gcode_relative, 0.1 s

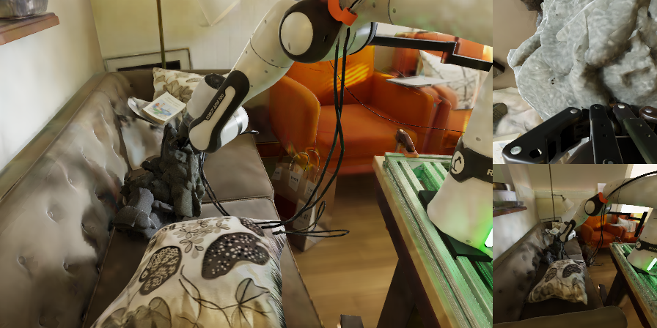R 675 -501 218, 49 -35 -80, 60 80 1, 6. Camera 331 483 736, 10 -86 -49, -99 -11 0

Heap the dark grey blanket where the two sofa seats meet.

G91 G1 X-1.1 Y0.7 Z-1.8 A0.2 B0.4 C0.0 S45.8
